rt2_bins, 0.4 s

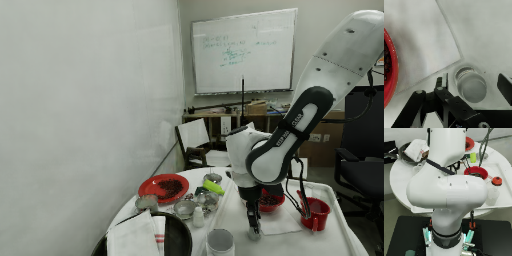R 558 17 59, -19 -4 -98, -23 97 1, 64. Camera 430 563 563, 54 -80 -27, -83 -55 -6

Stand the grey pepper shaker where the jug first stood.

0 128 128 128 128 128 128 59
